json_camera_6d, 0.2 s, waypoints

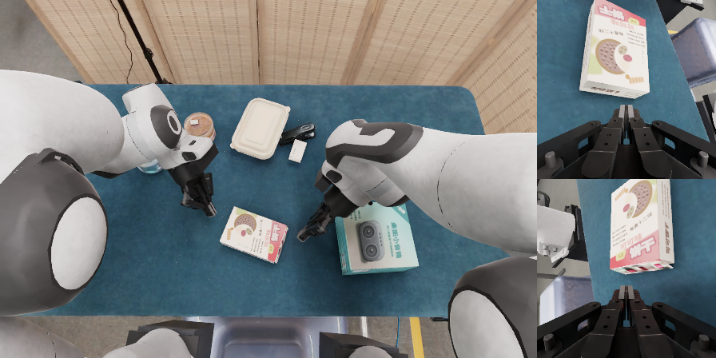R 90 135 766, -60 67 44, 24 -37 90, 1. L -152 79 798, 36 81 47, -29 57 -77, 1. Camera 847, 1 -37 -93
{"right": {"position": [0.090, 0.135, 0.766], "rotation": [-0.765, -0.642, -0.052, 0.245, -0.365, 0.898], "gripper": 0.001}, "left": {"position": [-0.152, 0.079, 0.798], "rotation": [0.886, -0.143, -0.442, -0.290, 0.572, -0.767], "gripper": 0.001}}

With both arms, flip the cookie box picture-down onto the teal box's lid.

{"right": {"position": [0.087, 0.131, 0.775], "rotation": [-0.758, -0.649, -0.066, 0.250, -0.382, 0.890], "gripper": 0.000}, "left": {"position": [-0.152, 0.079, 0.798], "rotation": [0.886, -0.141, -0.442, -0.292, 0.570, -0.768], "gripper": 0.000}}
